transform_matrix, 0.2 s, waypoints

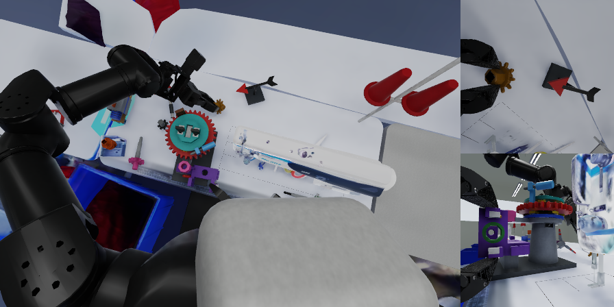R 182 134 94, 48 88 1, 2 0 -100, 77. L 479 201 58, 17 -58 -80, -67 -66 34, 26. Camera 149 58 863, 20 5 -98, 24 -97 0
right matrix: 0.879 0.016 0.476 0.182 -0.476 0.000 0.879 0.134 0.014 -1.000 0.007 0.094; gripper: 0.077
left matrix: 0.726 -0.667 0.169 0.479 -0.474 -0.663 -0.579 0.201 0.498 0.340 -0.798 0.058; gripper: 0.026

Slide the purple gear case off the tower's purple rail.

right matrix: 0.879 0.016 0.476 0.181 -0.476 -0.001 0.880 0.134 0.015 -1.000 0.007 0.094; gripper: 0.063
left matrix: 0.727 -0.667 0.165 0.478 -0.476 -0.662 -0.579 0.201 0.495 0.342 -0.798 0.049; gripper: 0.012
